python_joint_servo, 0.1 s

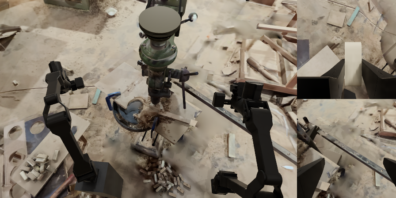R joints -1 70 72 -45 -1 -1, 351 -313 275, 74 0 -67, 1 -100 0, 86. L joints 26 121 97 -43 0 1, 446 528 76, 35 16 -92, 42 -91 0, 19. Camera -109 27 979, 51 3 -86, 8 -100 1
right.servo_j([-0.012, 1.226, 1.264, -0.778, -0.012, -0.017])
right.gripper.move(0.086)
left.servo_j([0.459, 2.120, 1.689, -0.747, 0.008, 0.021])
left.gripper.move(0.019)

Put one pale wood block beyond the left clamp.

left.servo_j([0.437, 2.135, 1.710, -0.758, 0.005, 0.016])
left.gripper.move(0.000)
